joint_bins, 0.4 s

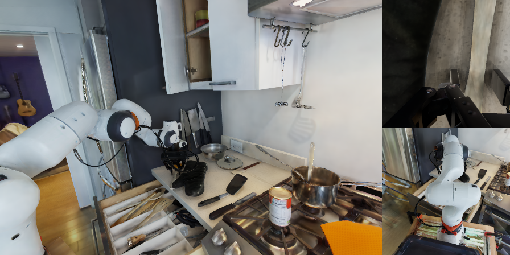R joints 11 63 5 -64 -2 131 -22, 756 202 13, 6 6 -100, -58 81 1, 40. Camera -3 -570 566, 75 61 -24, 61 -79 -9

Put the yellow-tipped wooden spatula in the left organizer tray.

128 127 128 126 128 129 128 1
